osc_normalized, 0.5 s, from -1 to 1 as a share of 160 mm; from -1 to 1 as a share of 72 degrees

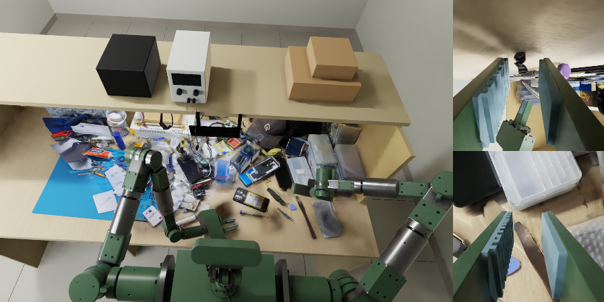R 437 -352 100, 46 -7 -88, -18 -98 -1, 21. L 297 -35 21, 37 -80 -47, 91 41 2, 22. Camera -108 11 1195, 56 0 -83, 4 -100 3

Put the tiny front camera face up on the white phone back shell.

[0.000, 0.000, 0.000, 0.000, 0.000, 0.000, 0.54, 0.022, -0.021, -0.004, 0.004, 0.001, 0.001, 1.00]
